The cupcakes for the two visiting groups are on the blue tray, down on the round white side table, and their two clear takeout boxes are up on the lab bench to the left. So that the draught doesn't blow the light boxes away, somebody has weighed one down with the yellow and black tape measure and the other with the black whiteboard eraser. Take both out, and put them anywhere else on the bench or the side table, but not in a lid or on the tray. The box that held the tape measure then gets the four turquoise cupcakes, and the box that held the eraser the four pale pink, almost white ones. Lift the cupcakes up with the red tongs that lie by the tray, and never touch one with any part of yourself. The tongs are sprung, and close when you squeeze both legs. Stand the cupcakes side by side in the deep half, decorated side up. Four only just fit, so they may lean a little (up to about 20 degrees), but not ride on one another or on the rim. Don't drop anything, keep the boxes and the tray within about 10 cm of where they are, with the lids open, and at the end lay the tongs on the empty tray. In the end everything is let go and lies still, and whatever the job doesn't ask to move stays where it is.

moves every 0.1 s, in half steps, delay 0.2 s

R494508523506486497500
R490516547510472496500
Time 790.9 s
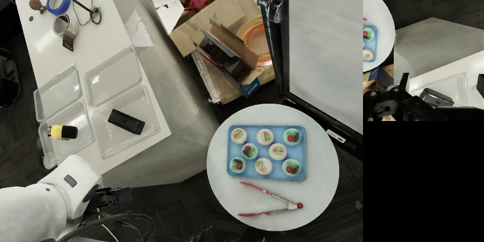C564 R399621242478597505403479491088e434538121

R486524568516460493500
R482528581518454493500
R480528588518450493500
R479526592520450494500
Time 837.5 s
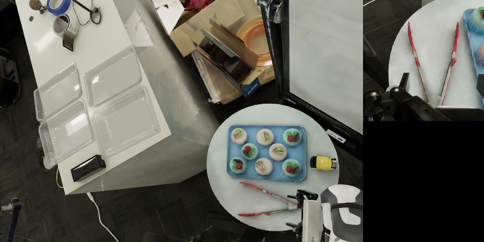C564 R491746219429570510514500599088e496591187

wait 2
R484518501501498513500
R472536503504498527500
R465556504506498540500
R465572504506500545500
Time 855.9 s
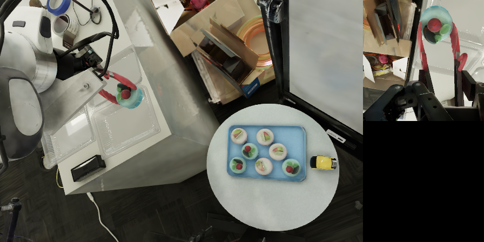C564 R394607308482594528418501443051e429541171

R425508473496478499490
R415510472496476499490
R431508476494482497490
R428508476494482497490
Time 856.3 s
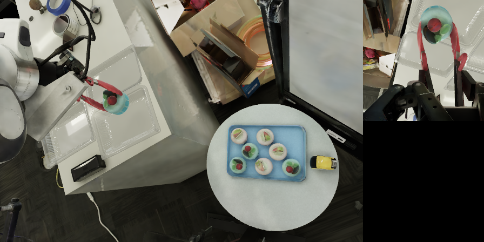C564 R382607304479594525425501434051e427541172

R425508476494480497490
R417510473494476497490
R434510476494482497490
R429510475496480499490
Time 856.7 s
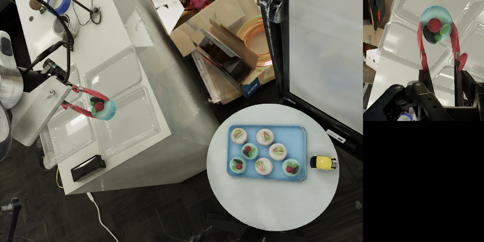C564 R370608301477594523433501426051e425542172

R426510475496478499490
R415508472496476499490
R431506476494482497490
R428508476494482497490
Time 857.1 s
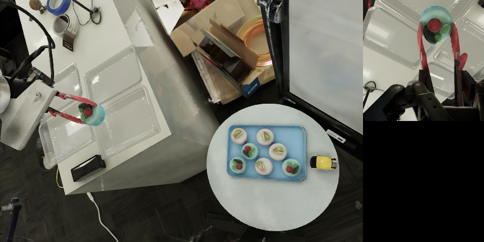C564 R359610298474594520441501419051e423543174

R425510476494480497490
R417510473494476497490
R432510477494480497490
R429510477496480496490
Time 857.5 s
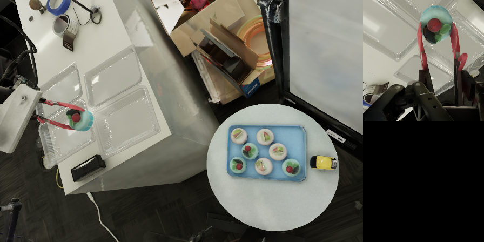C564 R347611294472594517450501413051e420544176

R425510476496478496490
R417510473496476496490
R432508477496480496490
R431510479497480494490
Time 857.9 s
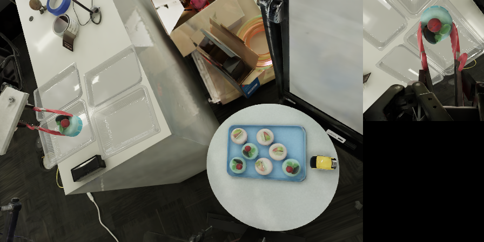C564 R335612291469594514461500408051e418546178

R428510479496478493490
R424512477497476492490
R435510483497480492490
R441512486500484492490
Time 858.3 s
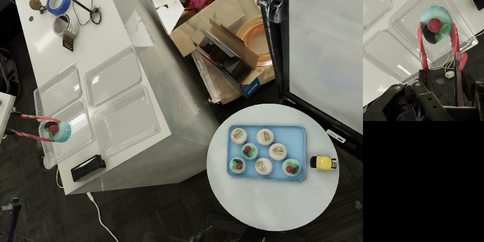C564 R324613287467594509471499404051e414549181

R452510489500486492490
R459510490500486492490
R465508490500488492490
R472506492500490492490
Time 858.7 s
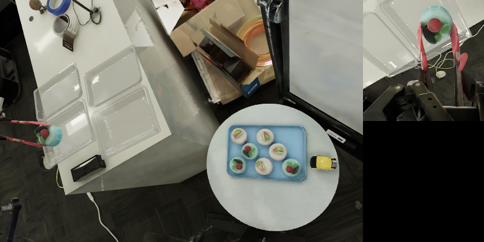C564 R315614284466594507479500402051e411552185

R476506493499492490490
R482506493499494490490
R483506494500494492490
R483508494500494492490
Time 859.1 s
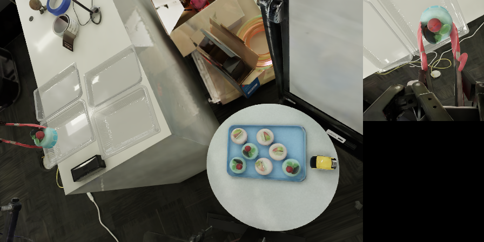C564 R310614283466594505484500401051e409553186

R484508493500494492490
R489508494500496492490
R494506494499498490490
R499506496499498490490
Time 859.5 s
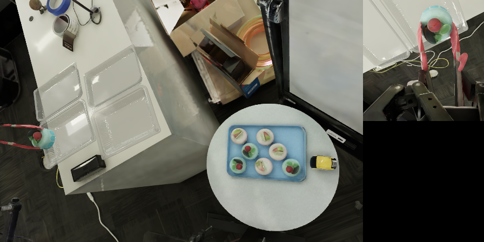C564 R307614283465594504487500401051e408555187

R503504497500498492490
R503504497500500492490
R504506496500500492490
R503504497500500492490
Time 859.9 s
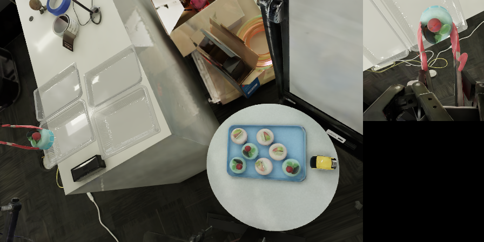C564 R307614283466594504488499401051e407555188

R501504499500502494490
hold
hold
hold
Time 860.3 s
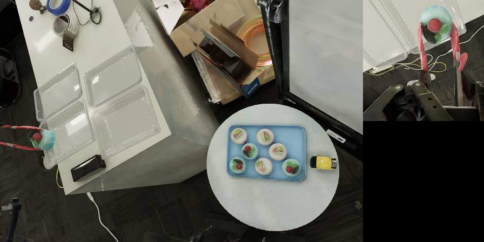C564 R307615282469595503489500401051e406556188

hold
hold
hold
hold
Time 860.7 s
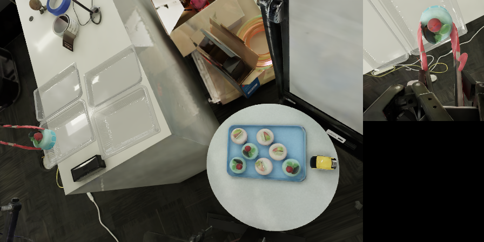C564 R307615282469595504487500401051e406556188

R499520499
R499542501
R499562501
R499574501
R499566501
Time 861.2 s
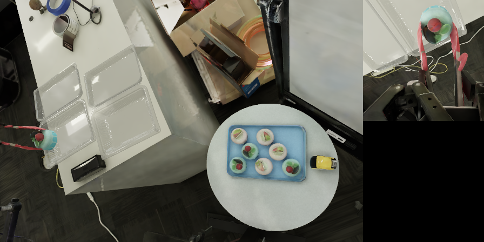C564 R307618282470595503487499401051e406557189

R499552501
R501540501
R501532501506498503490
R501532501506498503490
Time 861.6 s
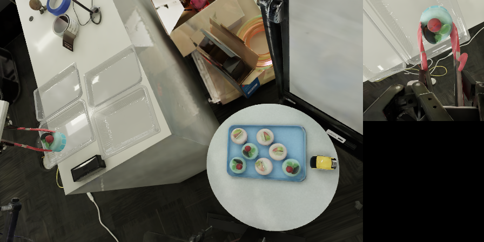C564 R307627282471596502487498401051e405558190

R501532501506498503490
R501526501506498503490
R503526503506498503490
R503524503506498503490
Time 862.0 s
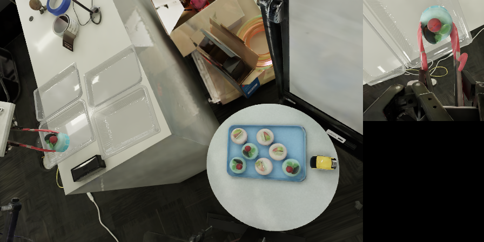C564 R307631282471596502486498401051e405558190

R504524501506496503490
R503524500506496503490
R501526501506496503490
R501526501506496503490
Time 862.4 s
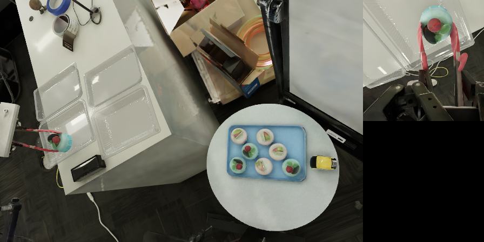C564 R307633282471596502486498401051e405558190

R503520503506496503490
R503514503506496503490
R503508503506496503490
R503506503506496503490
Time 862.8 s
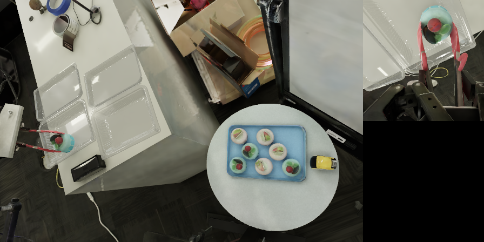C564 R307636282471596502486498401051e405558191

R504506499
R506502497
R507498496
R507494496
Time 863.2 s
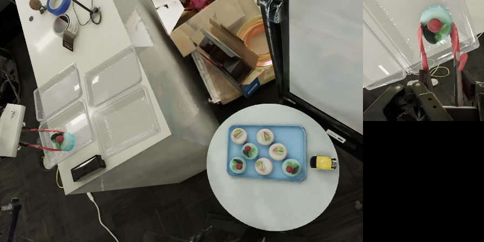C564 R306637283470595504487500401051e405558191

R507492496
R504494496
R501498496
R499500499
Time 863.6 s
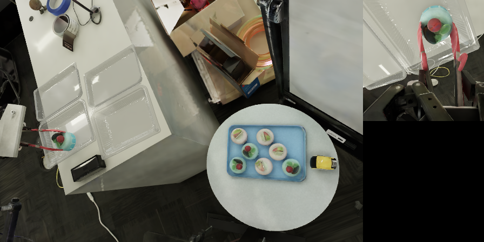C564 R307636283470595505487501401050e405558190

R496502499
R496502499
R494502500
R494500500
R496500501
R496500501
R496500501
R496500501
R496500501
hold
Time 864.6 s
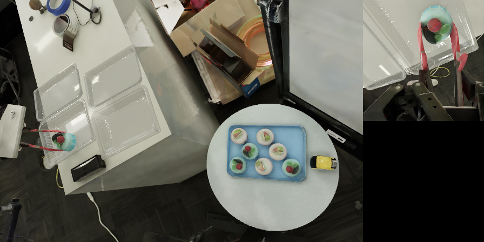C564 R308636282470595504487501401050e406557190

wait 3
R497502503500500500514
R497500503500500500505
R497500503500500500505
hold
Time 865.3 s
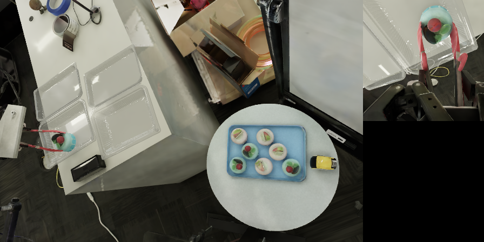C564 R307637282470595504487500401058e406557190

hold
hold
hold
hold
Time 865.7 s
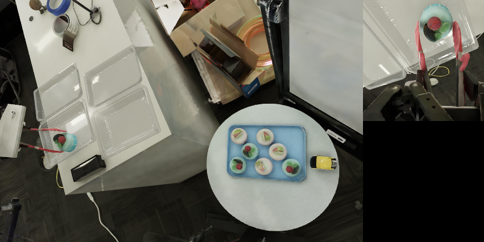C564 R307636283469595504487500401055e406558190

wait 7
R501454499
R503410497
R535386496499498499500
R568380494499496499500
R595414490
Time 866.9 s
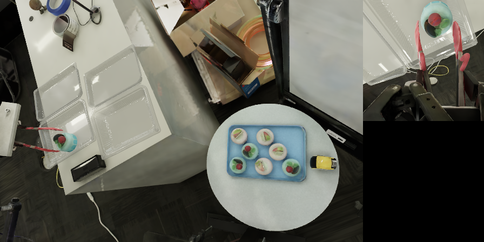C564 R307629283469595504488500401055e407557189

R609448487499494499500
R612478482499492499500
R583498476499494499500
R585502472499494499500
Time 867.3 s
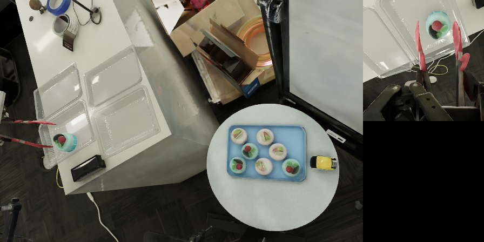C564 R320616285469595504490501400055e411552186

R588500469499494499500
R602498469500494500500
R585496472
R591494472500496500500
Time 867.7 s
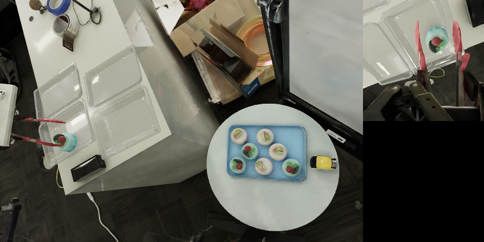C564 R330616285469595502494500400055e416549182

R593494472499494499500
R605496472499494499500
R586498476
R591496475500496500500
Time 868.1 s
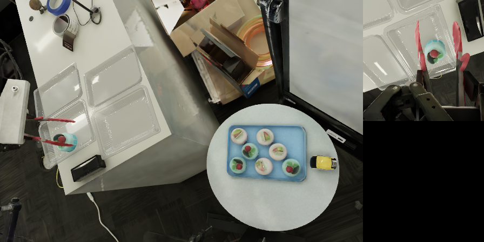C564 R341615284469595501497500400055e420545178

R593496472
R605494472500496500500
R585496472
R588494472500496500500
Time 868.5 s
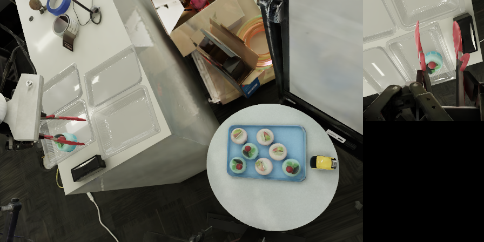C564 R353615284469595500499500400055e423543174

R591496472
R602494472499494501500
R582496475
R585496475499496501500
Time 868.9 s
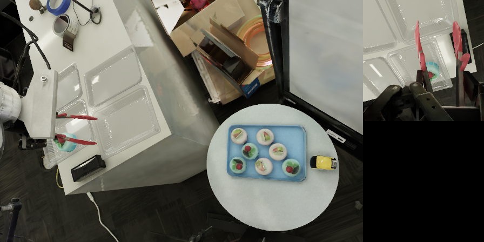C564 R365614283470595500502500400055e426541170

R588496475
R598496473500496500500
R578496476
R581498473500496503500
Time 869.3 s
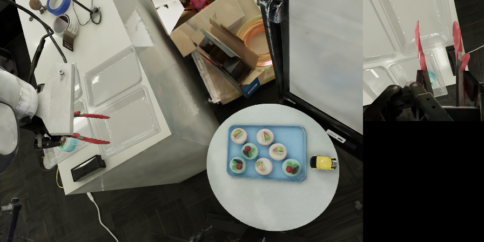C564 R377613283470595499505500400055e428540168

R585500472500494503500
R596504472500494503500
R575504473
R576510472500496503500
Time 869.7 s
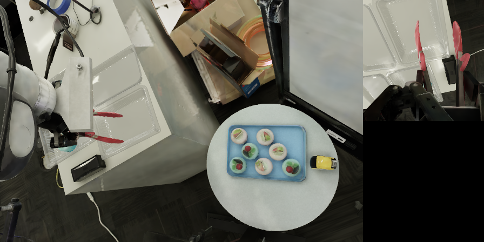C564 R388613282470595498508500400055e430539166

R578518467499496501500
R589524467499494501500
R572520470
R571530469500496503500
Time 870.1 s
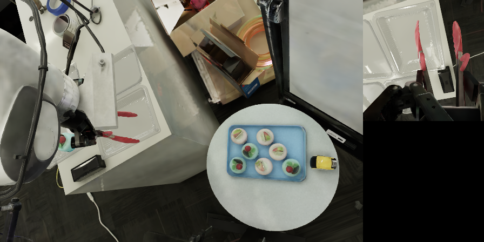C564 R399615281470595497511500401055e432539164

R571538466500494503500
R576548463500494503500
R559538469
R557546472503498503500
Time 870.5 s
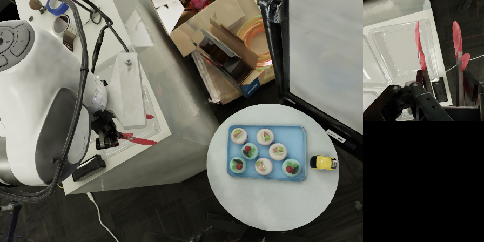C564 R410620279471595494515499401055e433539164

R552556473504496501500
R557568472504496501500
R544554476
R542562477506498503500
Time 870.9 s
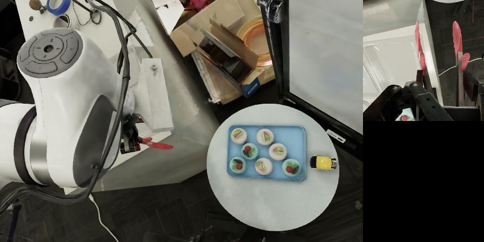C564 R417627276471595492518498402055e434539164

R540570477506496503500
R542584477506496503500
R533568482
R530574482504500501500
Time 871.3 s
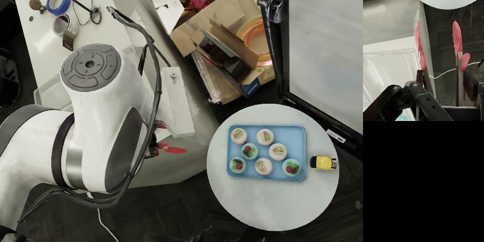C564 R423636274471595491521498402055e435539164

R528578483504498501500
R530588479
R525570483
R528574480504498501500
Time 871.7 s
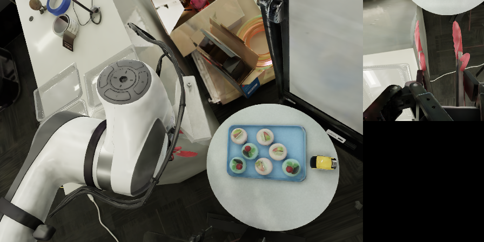C564 R426647272471595491524498403055e436539166

R530578482
R533588479506498503500
R527570482
R528574480504498501500
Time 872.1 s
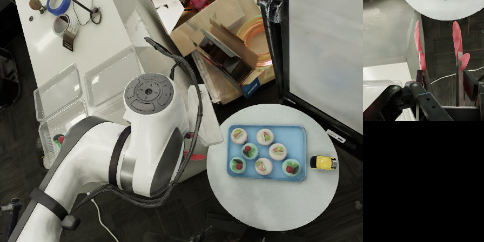C564 R429657270471595490526498404055e437541170

R531576480
R534586477504496501500
R528568480
R530572479
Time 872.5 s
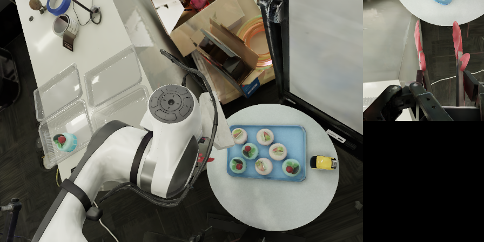C564 R433668268471595489529498404055e438542174

R531576480504498501500
R534588477
R527568479
R530574479503498500500
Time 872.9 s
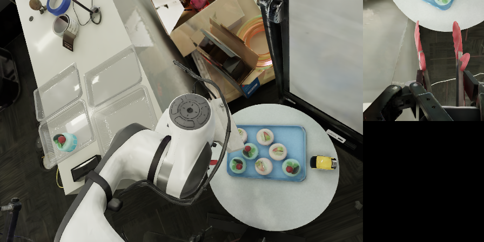C564 R436679266471595489532498405055e439545179

R531576477
R535586476504496499500
R530568479
R531572477
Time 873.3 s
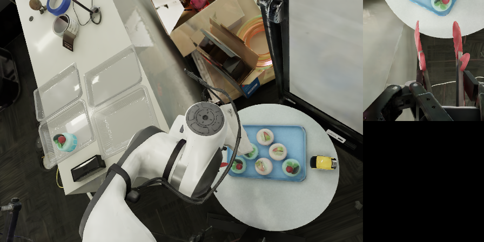C564 R439690264471595488534498406055e441548185

R531576477503498500500
R533580476
R527566479503498500500
R525560480
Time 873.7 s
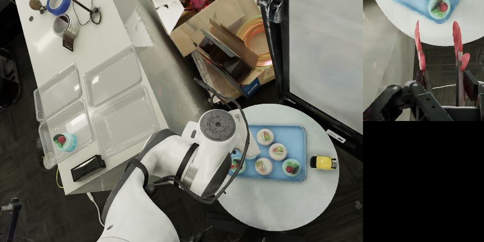C564 R442701262471595487536498407055e443552191

R521550487504498499500
R518544490
R517538492
R516532493
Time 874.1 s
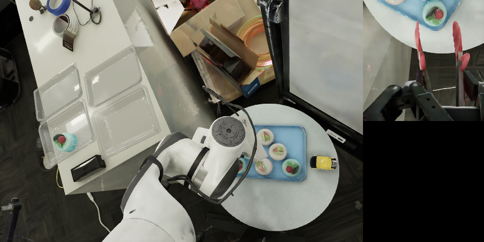C564 R445709259472595486538498408055e444556195

R516528496
R514524497504500501500e528512506
R511522497e530510504
R513520496
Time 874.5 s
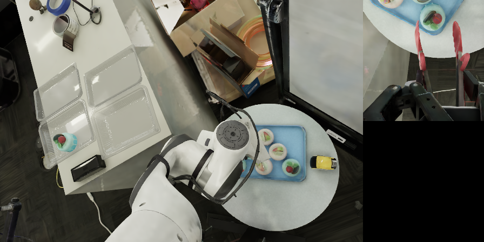C564 R446713258472595486539498408055e446558197

R518520493
R516516493
R513510496
R510506496
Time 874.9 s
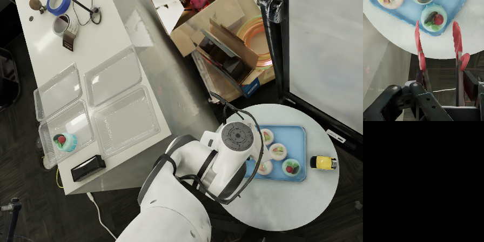C564 R447716258470595487538499408055e448560198

R510502496
R511502494
R511502494
R510502493
